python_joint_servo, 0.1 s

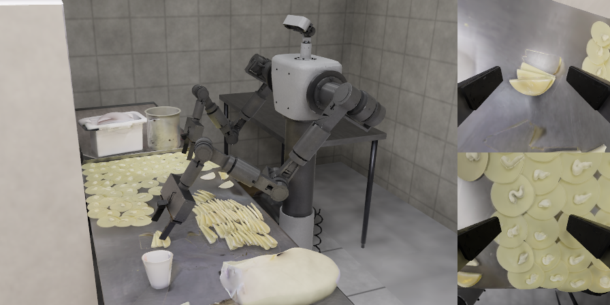R joints 121 -71 -81 -115 22 130 2, 406 -425 62, 29 1 -96, -1 -100 -1, 94. L joints -121 -104 105 -88 4 91 -24, 688 264 68, 48 -15 -86, 6 -98 20, 94. Camera 942 1679 862, -32 -88 -34, -94 34 0
right.servo_j([2.110, -1.239, -1.422, -2.002, 0.384, 2.275, 0.036])
right.gripper.move(0.094)
left.servo_j([-2.118, -1.816, 1.836, -1.529, 0.076, 1.590, -0.420])
left.gripper.move(0.094)

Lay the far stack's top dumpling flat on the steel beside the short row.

left.servo_j([-2.107, -1.785, 1.873, -1.531, 0.051, 1.575, -0.457])
